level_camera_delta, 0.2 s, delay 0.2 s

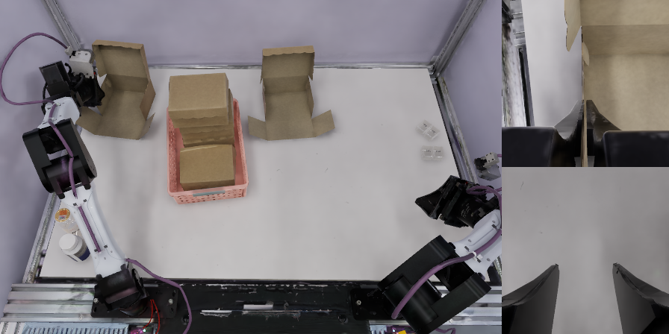R 405 829 381, -26 56 79, 89 45 -2, 50. L -478 892 784, 14 52 84, 99 -1 -16, 2. Camera 956, -2 87 50, 100 2 0

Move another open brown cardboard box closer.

R500500500500500500501 L509395462501497500498
